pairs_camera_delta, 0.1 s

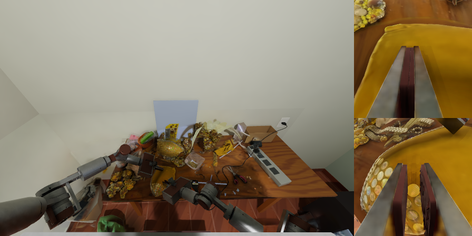R -75 414 767, -67 10 74, 71 -22 67, 9. L -113 371 871, 83 44 36, 2 61 -79, 0. Base. Camera 876, 0 -80 -61

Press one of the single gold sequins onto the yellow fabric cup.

R: position x=-5 y=+4 z=+3 rotation rx=-0.1 ry=-0.1 rz=+0.2 grip=-4 | L: position x=+0 y=+0 z=+0 | base forward=+0 left=+0 turn_left=+0.0
